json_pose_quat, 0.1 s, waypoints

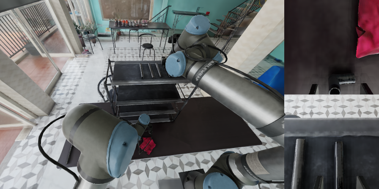R 623 -261 583, 49 -1 -87, -1 -100 0, 45. L 384 -57 31, 0 9 -100, -100 4 0, 56. Camera 75 1 952, 64 -12 -76, -12 -99 6
{"right": {"position": [0.623, -0.261, 0.583], "rotation": [0.002, 0.967, -0.003, 0.254], "gripper": 0.045}, "left": {"position": [0.384, -0.057, 0.031], "rotation": [0.031, -0.693, 0.720, 0.033], "gripper": 0.056}}

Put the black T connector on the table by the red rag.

{"right": {"position": [0.594, -0.276, 0.623], "rotation": [0.002, 0.967, -0.005, 0.254], "gripper": 0.046}, "left": {"position": [0.388, -0.030, 0.071], "rotation": [0.033, -0.694, 0.719, 0.034]}}
